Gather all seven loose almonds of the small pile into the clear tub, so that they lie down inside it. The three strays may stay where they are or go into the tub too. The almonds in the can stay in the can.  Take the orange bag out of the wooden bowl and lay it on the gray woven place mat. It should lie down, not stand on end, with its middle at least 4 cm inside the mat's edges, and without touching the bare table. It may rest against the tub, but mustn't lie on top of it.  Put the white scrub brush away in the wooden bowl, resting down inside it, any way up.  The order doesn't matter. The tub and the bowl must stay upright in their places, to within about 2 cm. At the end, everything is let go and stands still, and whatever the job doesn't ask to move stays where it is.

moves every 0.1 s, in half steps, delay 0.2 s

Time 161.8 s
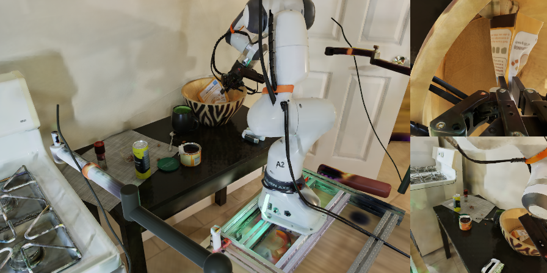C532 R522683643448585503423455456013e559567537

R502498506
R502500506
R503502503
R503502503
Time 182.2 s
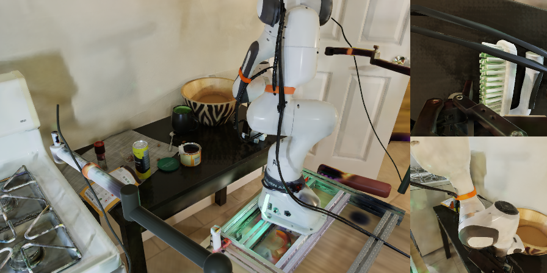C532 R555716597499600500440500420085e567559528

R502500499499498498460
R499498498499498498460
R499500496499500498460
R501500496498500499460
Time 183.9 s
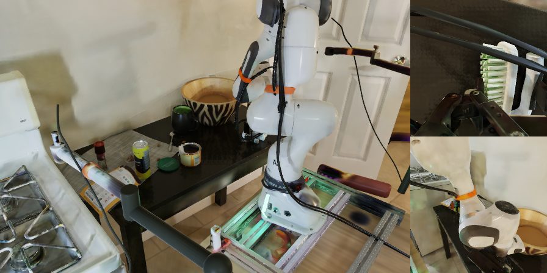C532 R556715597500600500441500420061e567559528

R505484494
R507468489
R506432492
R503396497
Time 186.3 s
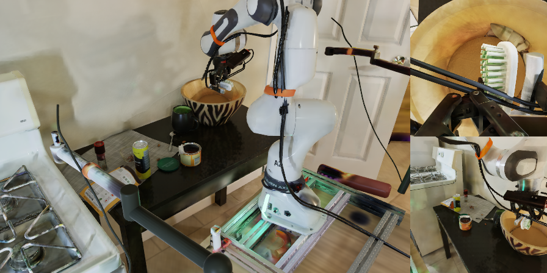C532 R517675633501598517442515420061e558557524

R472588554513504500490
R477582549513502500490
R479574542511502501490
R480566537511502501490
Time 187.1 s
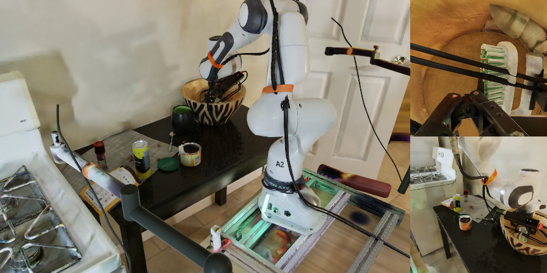C532 R514699638501598517441515421061e554569539

R481514529513500500490
R483504528513502500490
R483500528511502501490
R483496528511502501490
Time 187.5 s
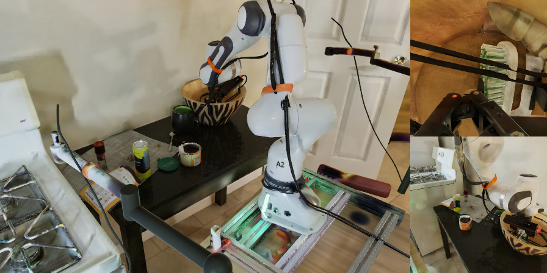C532 R513703638501598518441515421061e554571541

R485496525511500501490
R485498525511500501490
R487500521508500500490
R489502514
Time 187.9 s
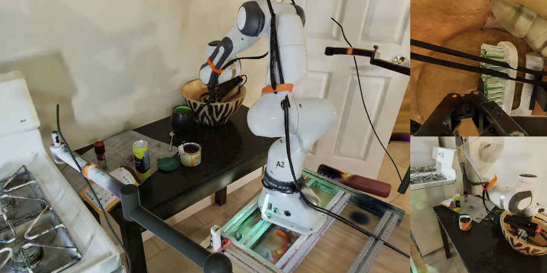C532 R513703640501598520441517421061e553572541

R494502508
R499500504
hold
R504498499
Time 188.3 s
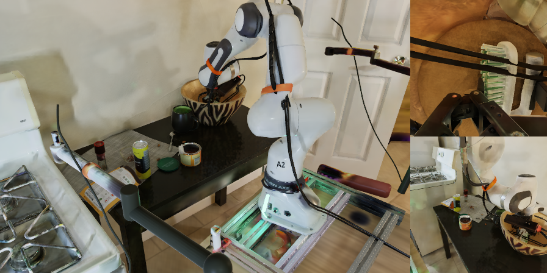C532 R511703642501597522441519422061e552573541

hold
hold
hold
hold
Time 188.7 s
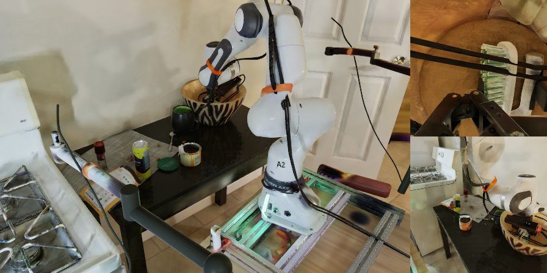C532 R511703642501597522441519422061e552573542

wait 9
R501498498500500500527
R501498498500500500527
R501498498500500500527
R501498498500500500520
R501498498500500500511
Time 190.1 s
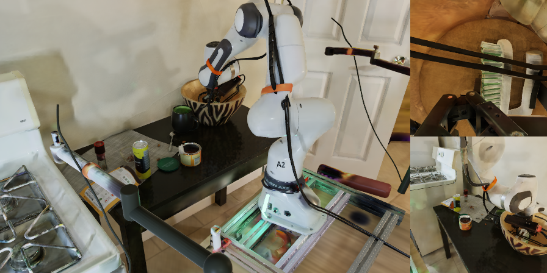C532 R511703642501597523441519422078e552573542

hold
R503500497
hold
hold
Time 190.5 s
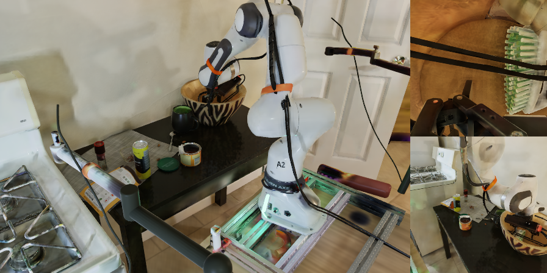C532 R511703642501597523441519422088e552573541

hold
hold
hold
hold
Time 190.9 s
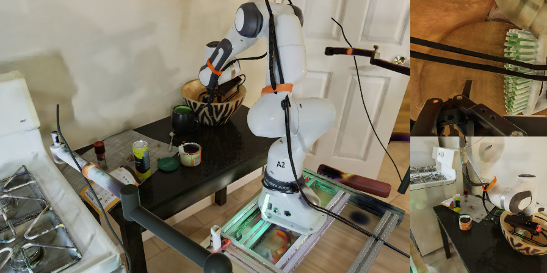C532 R511702642501597523441519422088e552571540

R499480498
R499460496
R500418492
R503384489
R506360479489500499500
R508348472483500499500
R510364464477500501500
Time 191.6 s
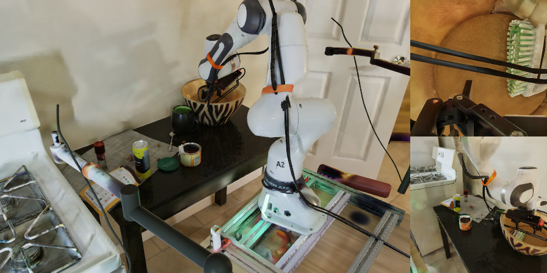C532 R511689643501597524441520422088e554567536

R510382464478500502500
R505418467480500504500
R502444472485500505500
R498468478487500506500
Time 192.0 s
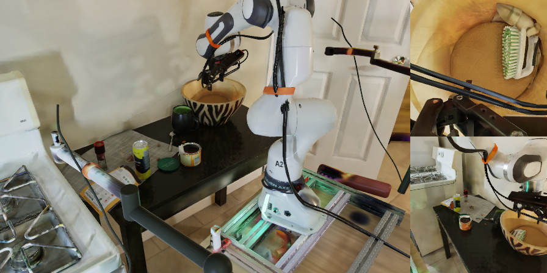C532 R514670638503599517440515421088e556559527

R494480481489498505500
R492490486491498505500
R490494488491498505500
R489498491493500504500
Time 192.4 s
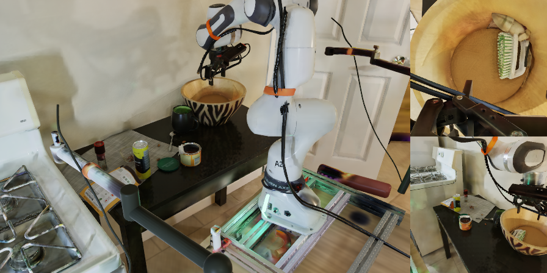C532 R515666635503599515440513421088e557557524

R489498493493500504500
R489498493493500506500
R490498495493500506500
R491496497495500504500
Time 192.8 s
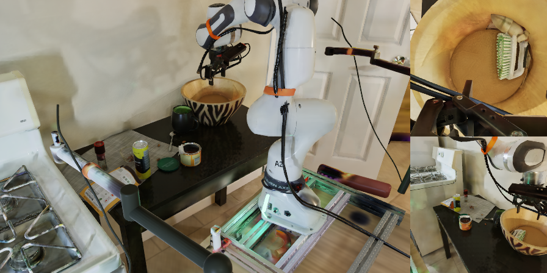C532 R515666635503599514440512421088e557557524

R494496500
R497496503
R497496505
R497498505
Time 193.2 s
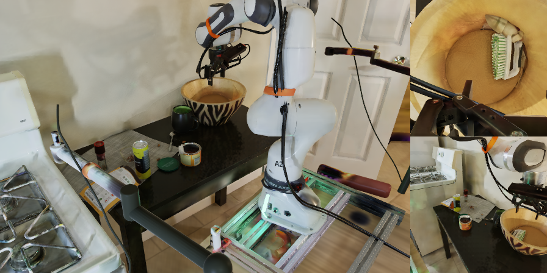C532 R514665634501599511440510421088e557557524

R497502503
R499504502
R499504502
R499504502
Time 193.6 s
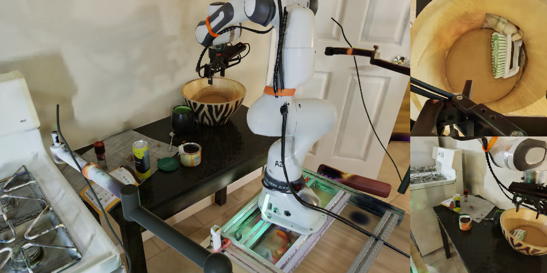C532 R514665634501599511440510421088e557557524

R499504502
R499504502
R499504502
R499502502
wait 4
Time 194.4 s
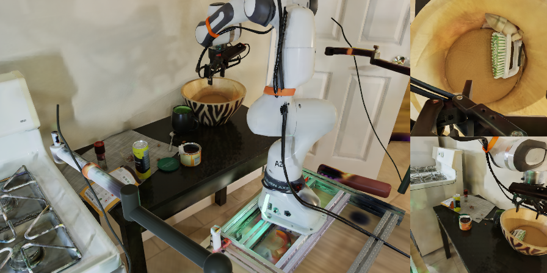C532 R514665634501599511440509421088e557557524

hold
hold
hold
hold
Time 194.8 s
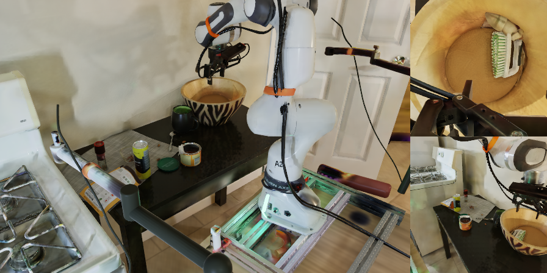C532 R514665634501599511440509421088e557557524

hold
hold
hold
hold
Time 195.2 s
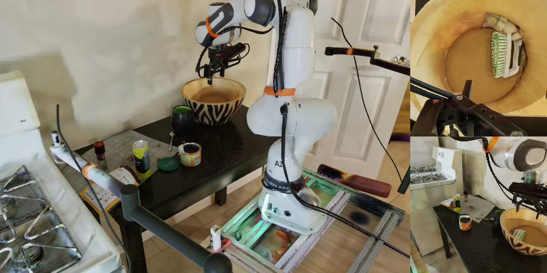C532 R514665634501599511440510421088e557557524

hold
hold
hold
hold
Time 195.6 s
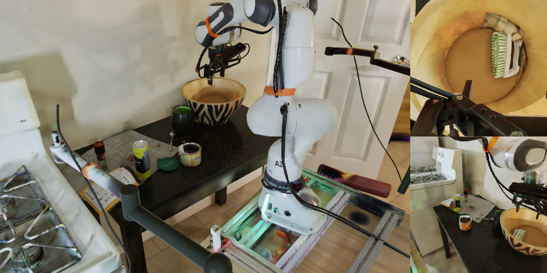C532 R514665634501599511440510421088e557557524

done
